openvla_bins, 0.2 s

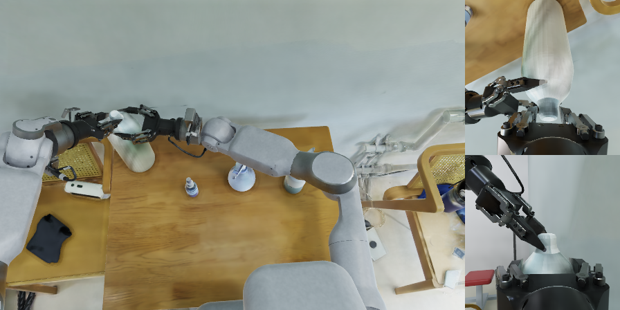R -333 -96 1064, -99 -12 2, 11 -91 40, 74. L -332 -105 1035, 35 -31 88, -87 -46 18, 35. Camera 1198, 0 -41 -91

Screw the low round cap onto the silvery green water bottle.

128 127 128 127 129 129 254 128 128 128 128 128 128 175
